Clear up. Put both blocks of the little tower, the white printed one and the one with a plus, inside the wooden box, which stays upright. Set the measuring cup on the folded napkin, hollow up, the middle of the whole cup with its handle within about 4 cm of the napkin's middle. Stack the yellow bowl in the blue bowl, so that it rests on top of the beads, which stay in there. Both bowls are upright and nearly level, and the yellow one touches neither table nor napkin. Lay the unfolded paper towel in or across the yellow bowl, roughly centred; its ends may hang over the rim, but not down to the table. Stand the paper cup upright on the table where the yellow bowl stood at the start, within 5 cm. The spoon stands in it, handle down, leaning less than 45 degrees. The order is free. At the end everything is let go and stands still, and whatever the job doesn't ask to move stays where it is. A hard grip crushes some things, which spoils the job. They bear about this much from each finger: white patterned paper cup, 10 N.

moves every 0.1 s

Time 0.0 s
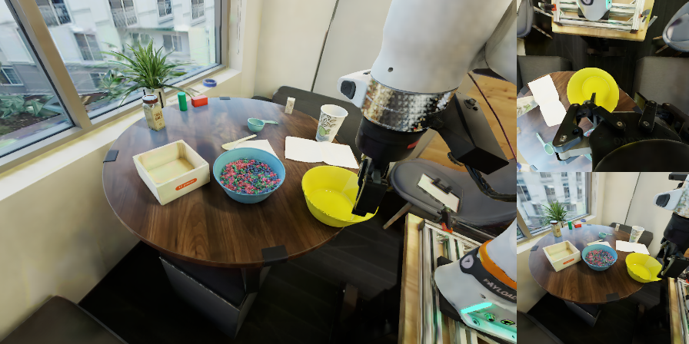C542 R553573313517598507461514409087e659481291

R498502498502499500460
R496505497505497501460
R492509493511494502460
R489513491518491503468
R488515490521490503478
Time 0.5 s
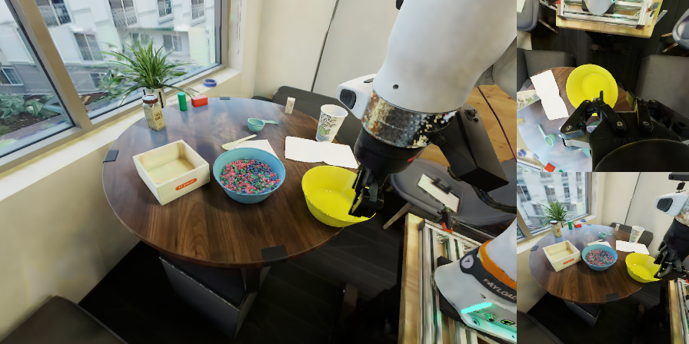C542 R551575311515597518466522408052e658481290

R488515489521490502487
R490512492517492502500
R490509495513495502500
R492505499508497502500
R494502501504499502500
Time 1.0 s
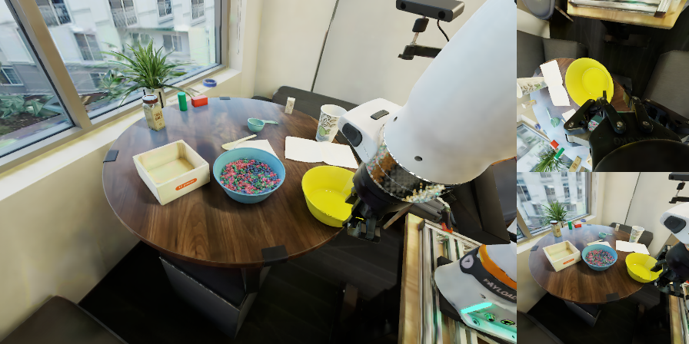C542 R549579308512593535474537411043e656482289

R496500502503499501500
R497500502
R497500502
R497500501
R497500500
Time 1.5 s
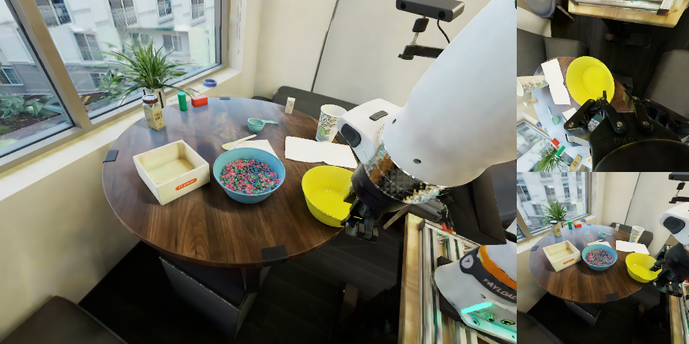C542 R549579308512593536475538411043e656482289

hold
hold
hold
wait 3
R500504502
R501508504
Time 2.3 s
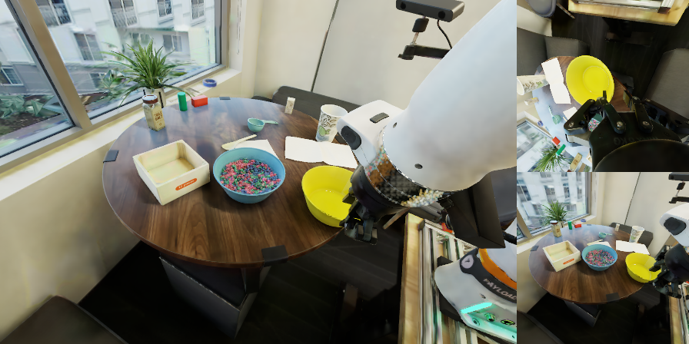C542 R548579308511592537475539411043e656482289

R502519508
R504528512
R505532515
R505531517
R504523515
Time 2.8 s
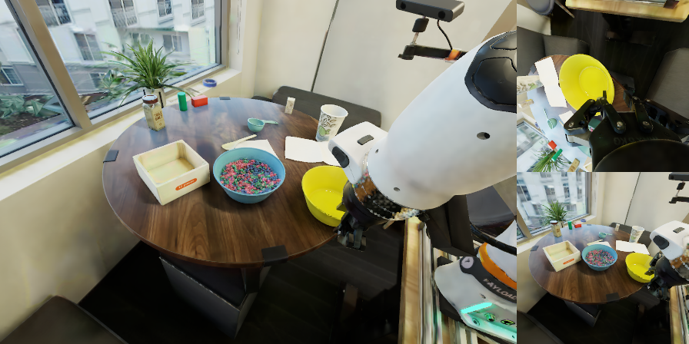C542 R549588310511592537475539411043e653481290

R503516512
R502508509
R502504507
R502501507499501501460
R502500507499502501460
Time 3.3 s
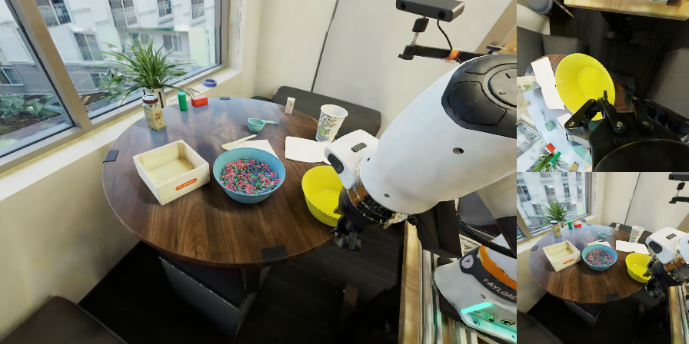C542 R549591311511592537475539411041e652481291

R502500507499502501460
R503500506500501501469
R503500505500501500478
R503499503500500500488
R502499502500500500495
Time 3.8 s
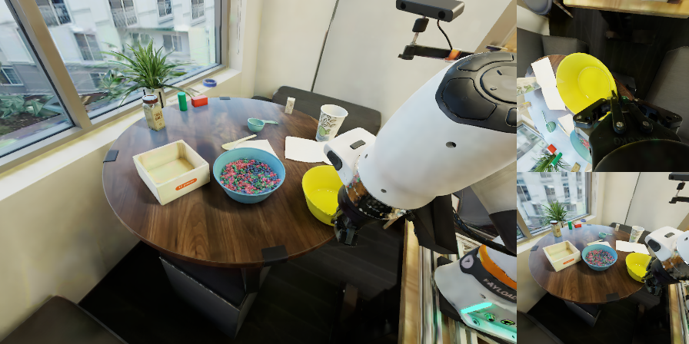C542 R549592313511592537474538411005e652481291

R502499501500500500495
R502500501500500500495
R502501500
R502501500
R502501500
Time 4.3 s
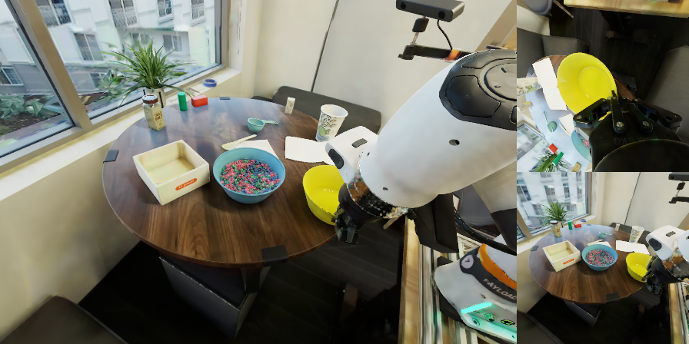C542 R549591313511592537473539412005e652481291

hold
R501494499
R500486499
R498467500499498500495
R496449500498497499495
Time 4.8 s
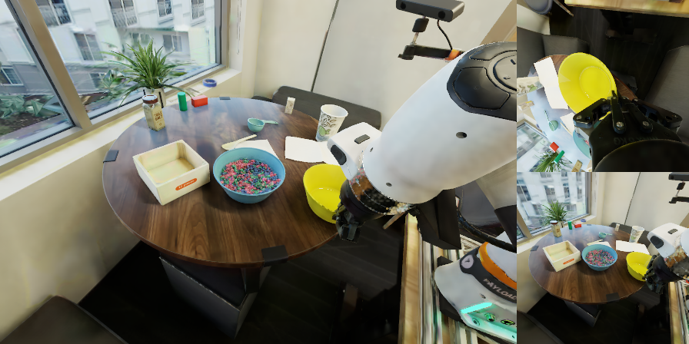C542 R549589314510592538474539412004e654481290

R488432502497488499495
R480421503497480499495
R461430509497470499495
R446444513497463498495
R431467519498458497495
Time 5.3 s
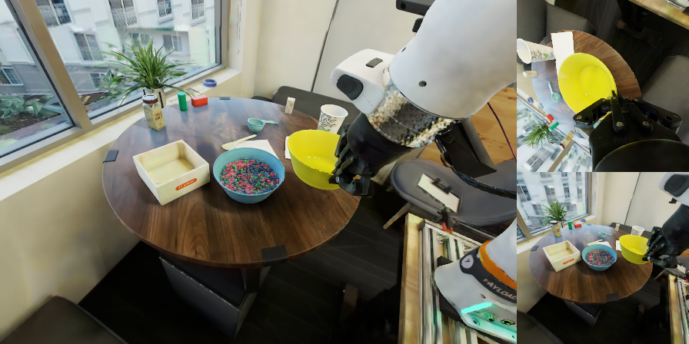C542 R539566319497593537502537407004e658482290

R418486524499456498495
R419505524501462498495
R425517521502468498495
R442519513502478498495
R456515507502485498495
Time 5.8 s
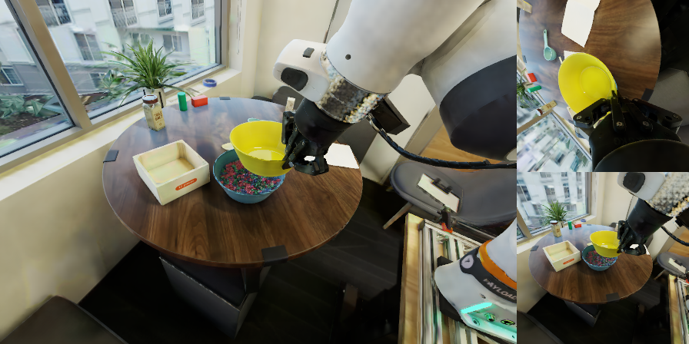C542 R519568328483593533537537415004e647481297

R470506503502491499495
R479498501502494499495
R484494500502496500495
R487492500
R487493500
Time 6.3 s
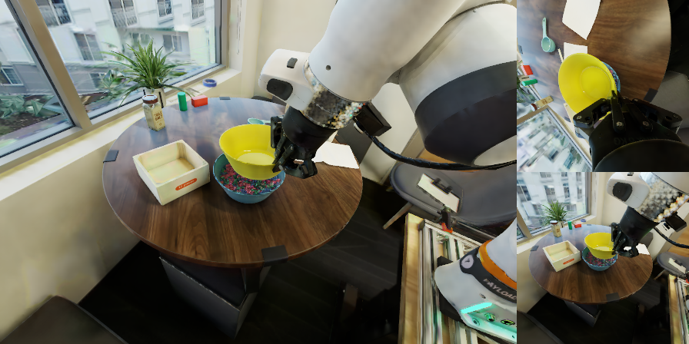C542 R514571329482593533543538418004e642482299

R488494500
R489495499
R492498498
R496500499
hold
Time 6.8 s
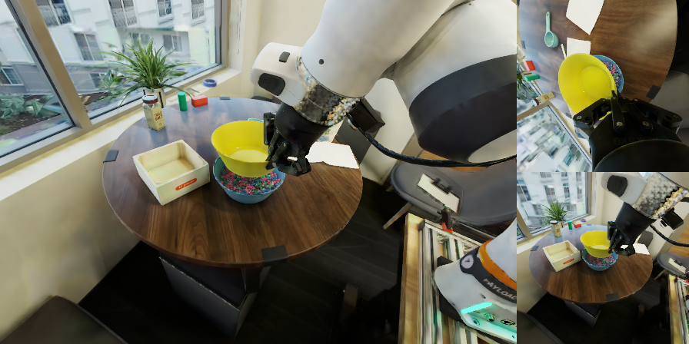C542 R511569328480592533545539419004e640482300

R503501501
R504500501
R504499500
R503498500
R502498499
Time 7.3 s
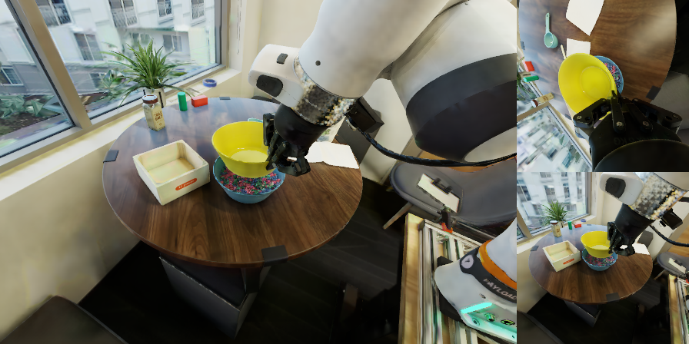C542 R511570328482592533545538419004e640482300

R502499500
R502499500
R502499500
R502499500
R502499500
R502499500
R502499500
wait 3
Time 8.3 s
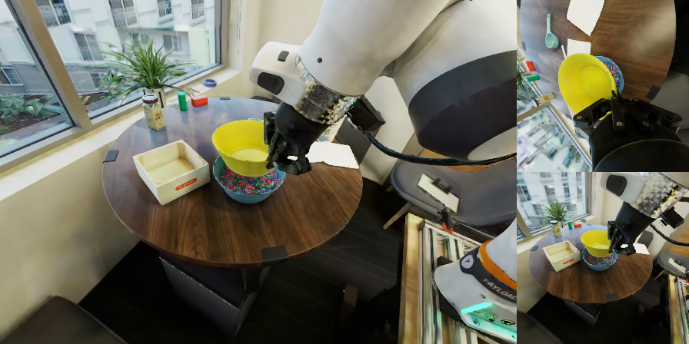C542 R511569328481592534545539419004e640482300

R501502500
R501502500
R501506500
R501510500
R500519500
R498527501
R495531501
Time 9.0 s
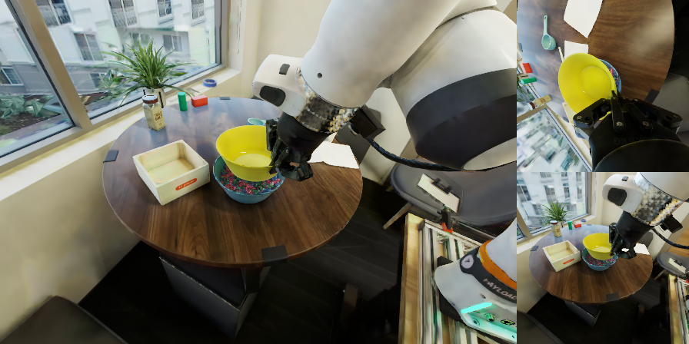C542 R513574328483593534545538419004e640482300

R492532501
R491527502
R490520502
R490513502
R490508501
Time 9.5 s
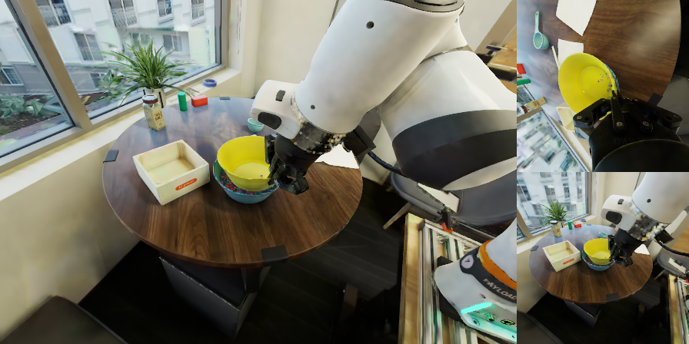C542 R513581328484593534545538419004e638482301

R491505501499501502523
R491505501499501502523
R491505501499501502523
R491505501499500502513
R491505501
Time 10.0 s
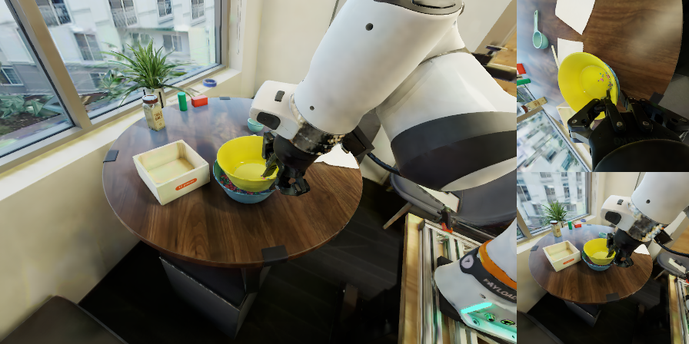C542 R512581328483592534545538419028e637482301

R493504502
R495502501
R497500501
R498498500
R498497499
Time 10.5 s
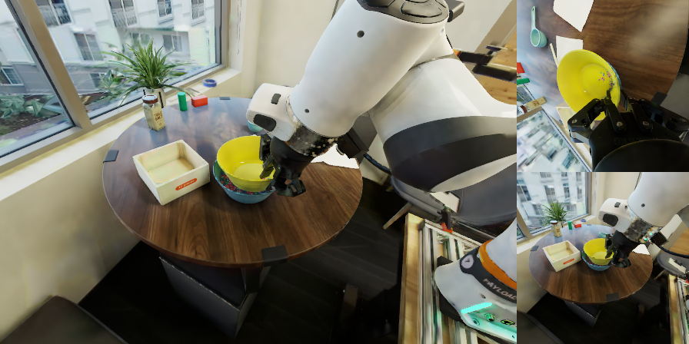C542 R511582329482593533544538419027e636483302

R499498499
hold
R503493497
R504486494
R516472491501500499540
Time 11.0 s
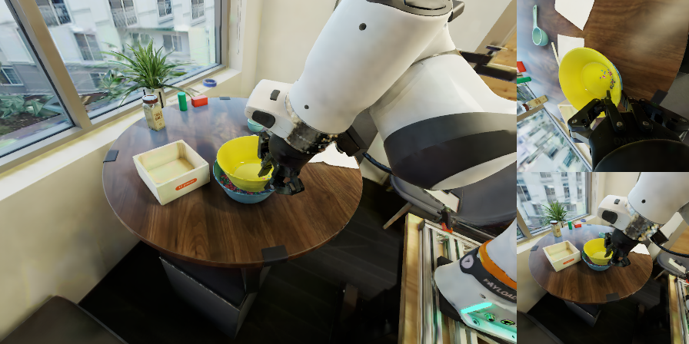C542 R510580329481592533544539419029e637482301

R529459489501500498540
R555461497506495494540
R577467503511489491540
R591484520516483486540
R598498535521479482531
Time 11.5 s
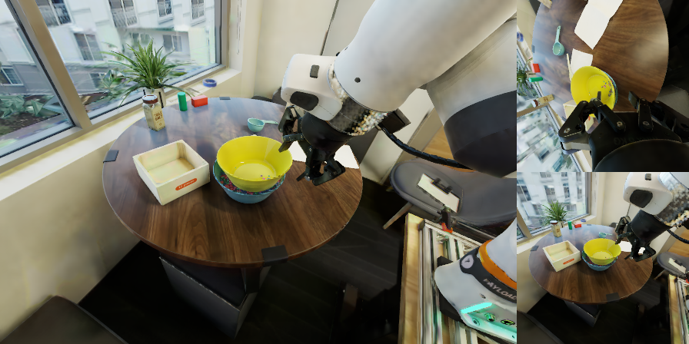C542 R525569331485589543555544429070e650481295

R591510555525476478522
R582516569526475475513
R570521578526475472500
R559523582526475470500
R551525582524476469500
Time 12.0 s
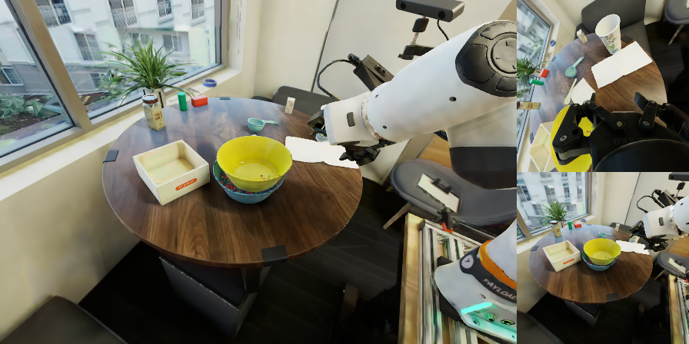C542 R549574359495571570585540465088e660482291

R546526581523478468500
R543527578520481469500
R539528576518483469500
R534527566513487474500
R529525557509490478500
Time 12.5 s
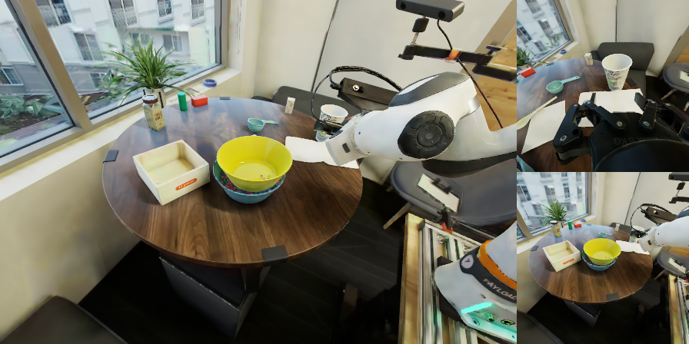C542 R564581389501549587599512492088e653481295

R521520540505494485500
R515515527502496489500
R509509514500497494500
R504504507499498496500
R503502503
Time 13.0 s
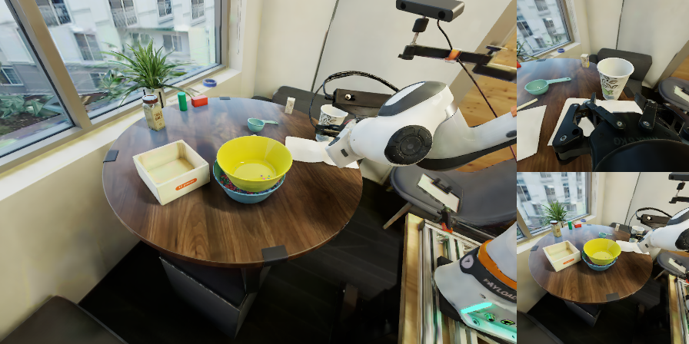C542 R568585398502544590600501497088e648481300

R503502501
R503502501
R503503501
R503503501
R503502500
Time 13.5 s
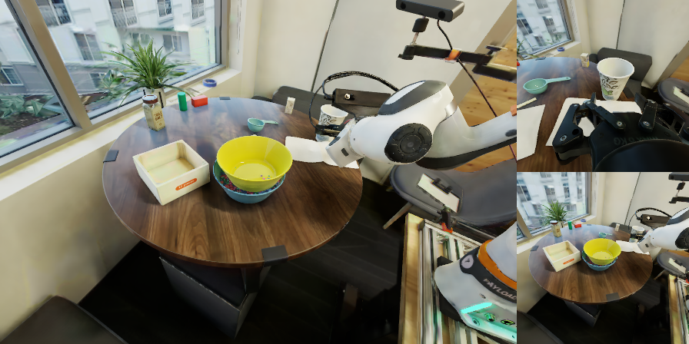C542 R568585399502545589600500498088e648481300

R502501499
hold
hold
hold
hold
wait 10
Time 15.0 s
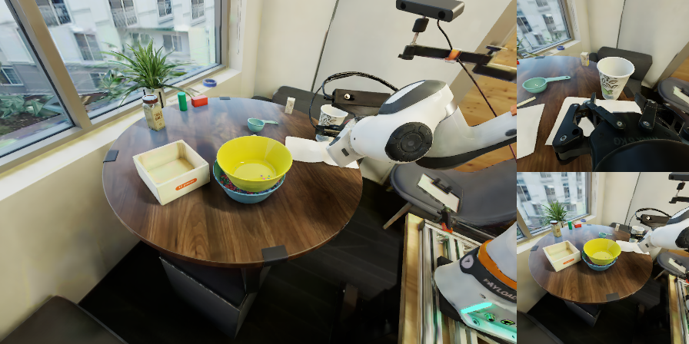C542 R568586398502546589600500498088e649481300

hold
hold
hold
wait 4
R500503504
R500506507
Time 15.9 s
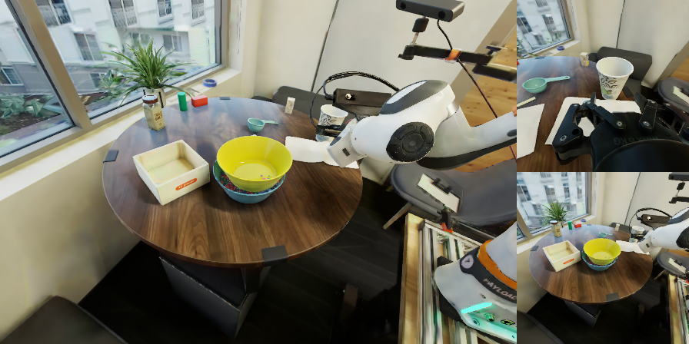C542 R569586398502546589600500498088e649481300

R500515517
R500523525
R498529534
R496533540
R492529541
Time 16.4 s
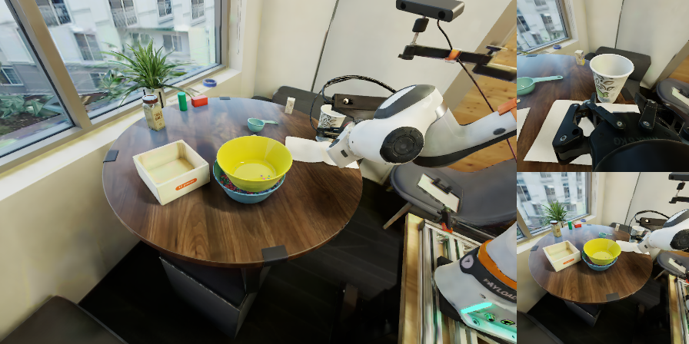C542 R572590404504545589600498497088e646481304

R490525539
R488519532
R488514526500499503500
R488510519500499503500
R489508514500498503500
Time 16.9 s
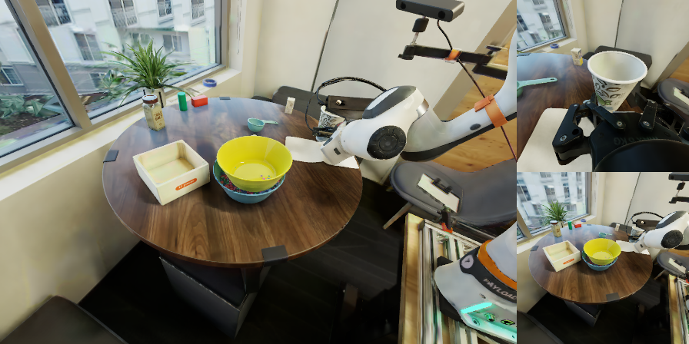C542 R572595412505546589600498496088e640482311

R490507511500498503486
R491507510500498503486
R492507510500499502488
R493507510
R494507509
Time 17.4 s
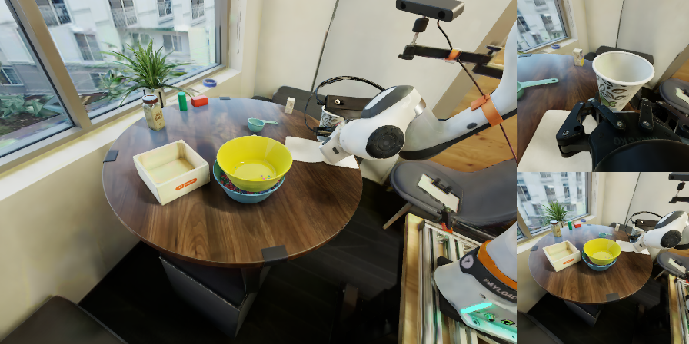C542 R571595413504546589600499497073e640483312

R495506506
R496504503
R497501500
R498498499
R499497498
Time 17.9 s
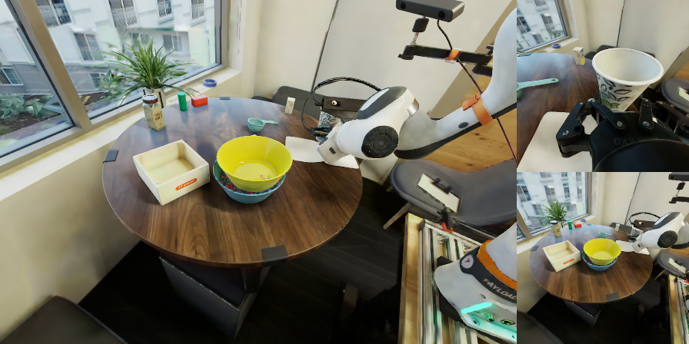C542 R569597415503546589600500497073e637484314

R500497498
R501493498
R502488499
R503482500
R504477501
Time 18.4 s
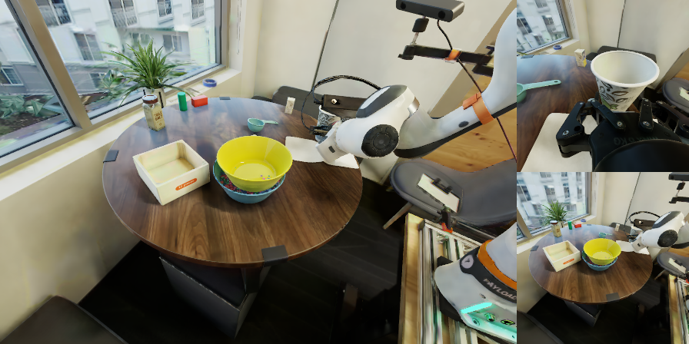C542 R568595415502545589600501497073e638483314

R504469507
R505463512
R504458507
R503455498
R500455475498499499500
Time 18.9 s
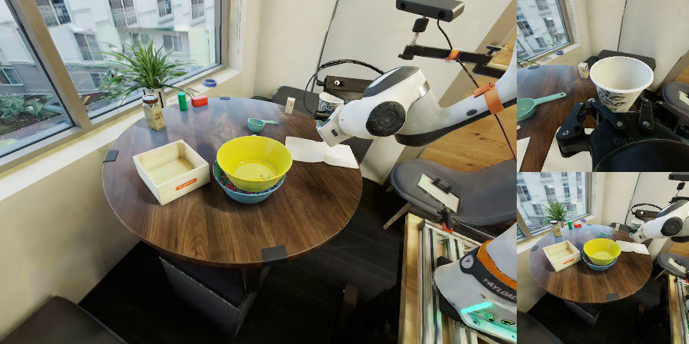C542 R567585419502544590600501498073e642482310

R497456455
R495457437499497499500
R496460426499496498500
R501464422500497497500
R505468422500497497500
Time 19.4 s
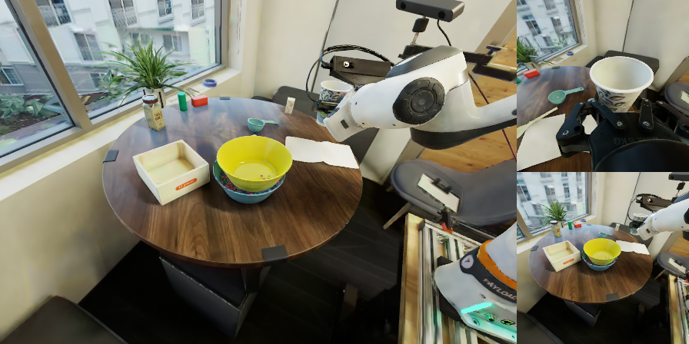C542 R560570402496546589600503503073e652481297

R506478421500498497500
R506486421500497497500
R506499422500498496500
R506509424500497496500
R506520427500498496500
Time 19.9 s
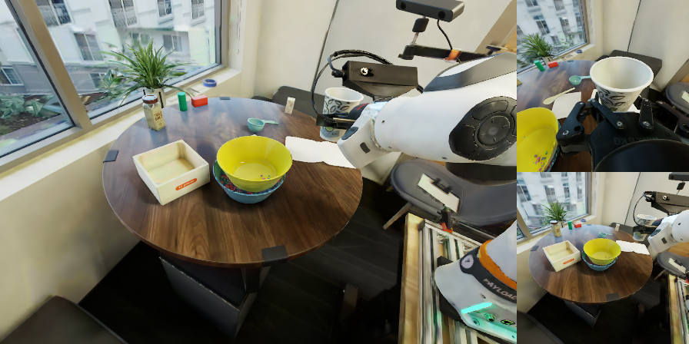C542 R554565374490545589599502510074e663483286

R505527430500498497500
R504533433500499498500
R503536435500500499500
R503540440499500498500
R502543446
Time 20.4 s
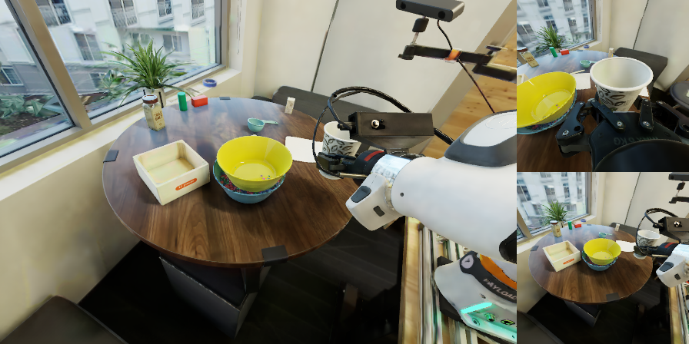C542 R550576346484545588598502517074e662483285

R504544461499502498500
R505544473499504498500
R506540486499504498500
R505534493500504498500
R503524498501503498500
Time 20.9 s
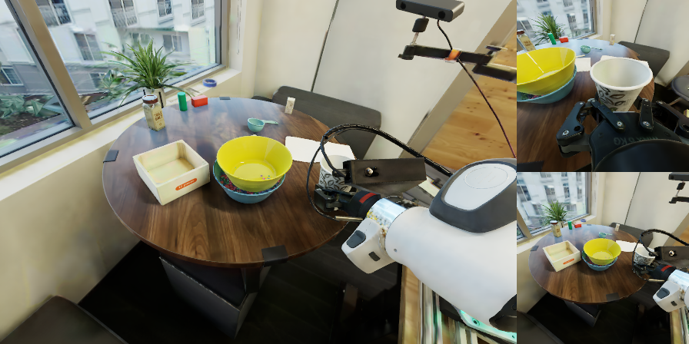C542 R551591337485547587599501517074e652482288

R502516500502502498500
R501508501502502499500
R502502502502502499500
R503499502503502499500
R503497503503502499500
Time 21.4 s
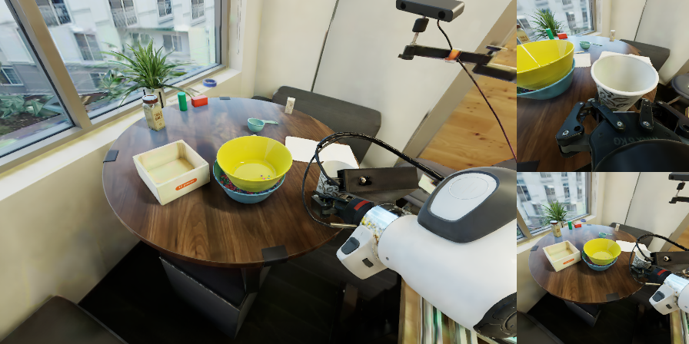C542 R551595337485548587599501516074e647482291

R504497503503502499500
R504498503503502499500
R503499502
hold
hold
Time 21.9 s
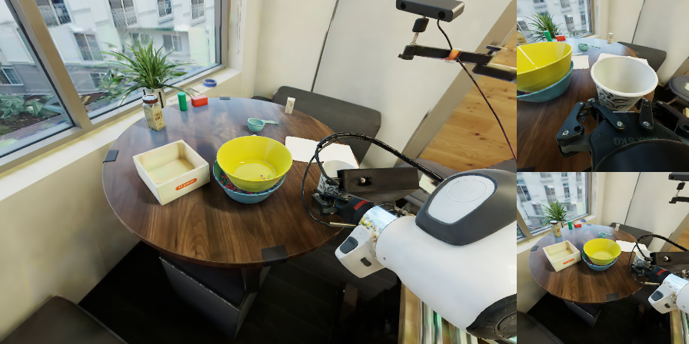C542 R551594338487545588599500514074e646482291

hold
hold
hold
hold
hold
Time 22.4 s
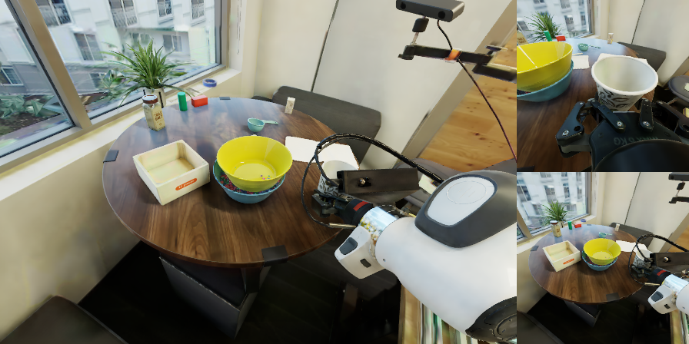C542 R551594337487545588599500515074e646482291

hold
hold
hold
R500499501500500500514
R500499501500500500514
R500499501500500500512
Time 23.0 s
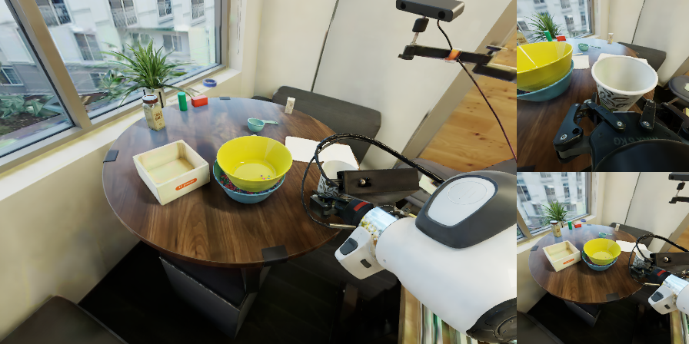C542 R551594337487545588599500515086e646482291

hold
hold
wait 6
R501498493
R503496486
R505486473
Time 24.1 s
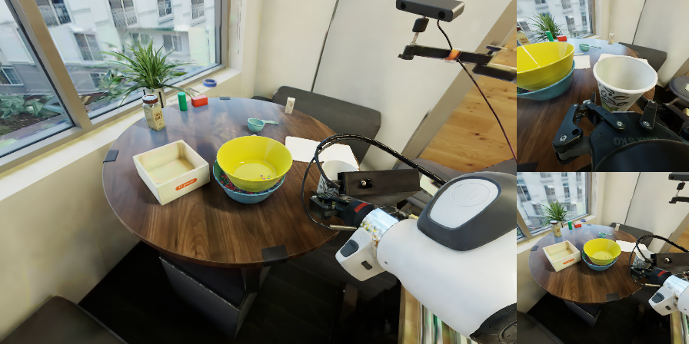C542 R551594336486545588599500516088e647482291

R508476461
R510461457498501499466
R510450457498501499466
R509441466494502498469
R508438474490504497478
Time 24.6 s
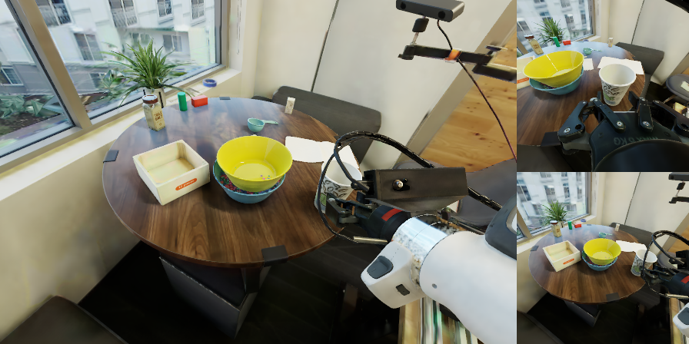C542 R552580322487547587599501514061e657482287

R506444497488504496488
R504451517487504496500
R503466546488505497500
R502478564488505498500
R499491576486505499500
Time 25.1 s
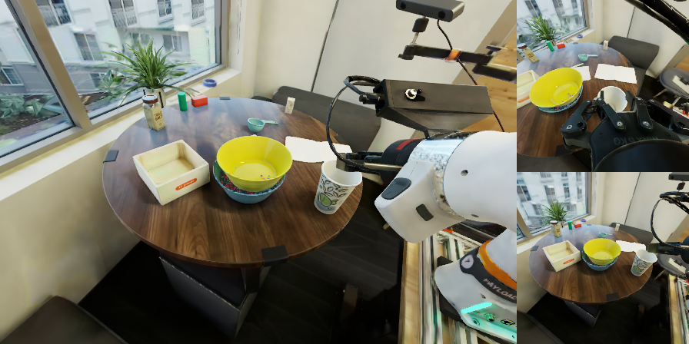C542 R552563333493558581600501508054e669483287

R497497582486505500500
R495498586486506501500
R493497586487506501500
R490497586487506501500
R486498587487506500500
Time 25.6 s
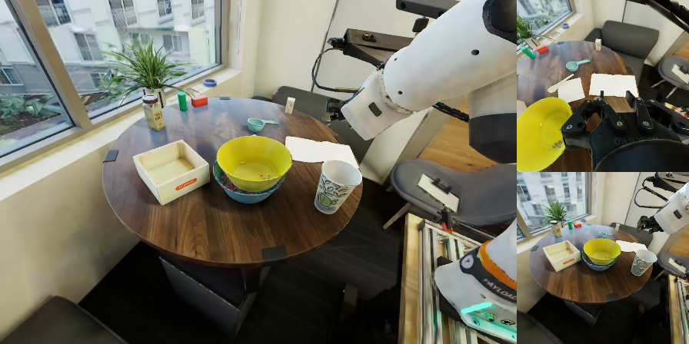C542 R554560366500570571600503497054e666482291

R484500588486507500500
R483501588485508500500
R481503587485508500500
R480502587485508500500
R479503588486508500500
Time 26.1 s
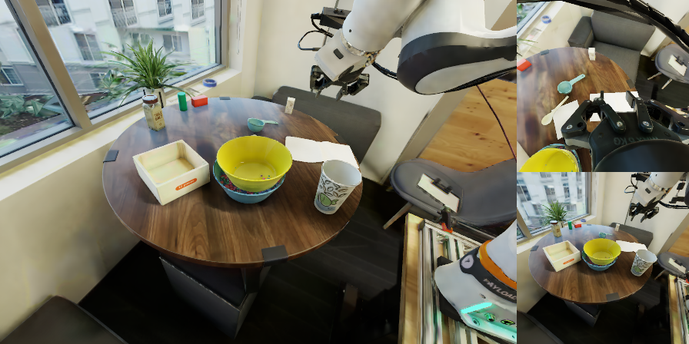C542 R553558398508580560599502485054e651481303

R478503590487507500500
R478508591489506500500
R479512591490505500500
R480522590492504500500
R480529589494502500500
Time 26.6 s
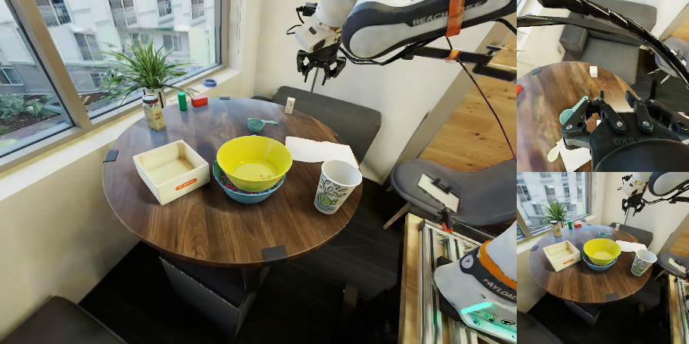C542 R551560430513585551597500477054e633486319

R478538584496501500500
R476545581497500501500
R473545569497499502500
R472542559497498503500
R475532543498498503500
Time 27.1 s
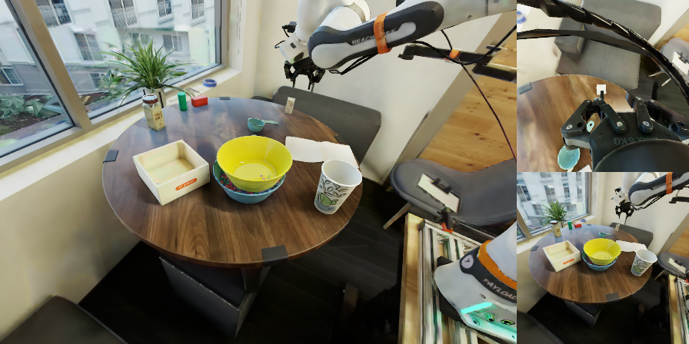C542 R547574454515585550597497475054e619497335

R478523531498498503500
R483513520498499504500
R487507513498499504500
R491504509498499504500
R493504507497499503500
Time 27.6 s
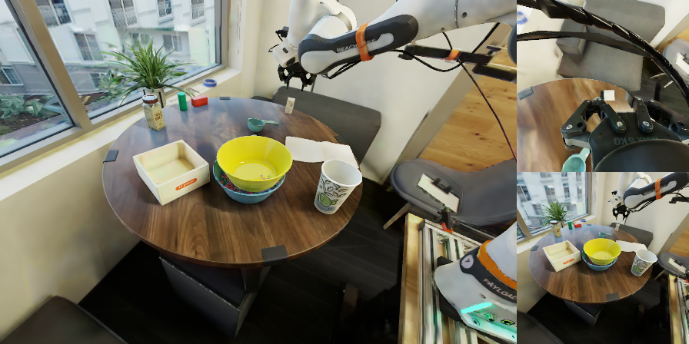C542 R543577459515585550597498475054e614503340

R495505506497499503500
R495506505497499503500
R497506505498499502500
R497504503
R496502501
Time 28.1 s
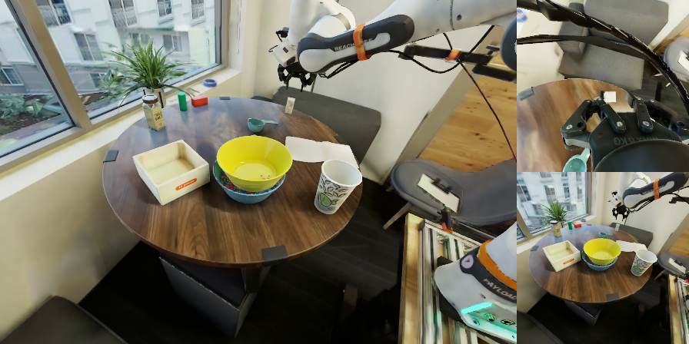C542 R543579461513586549597499476054e614504341

R496500499
R497499499
hold
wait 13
R501505499
R501510499
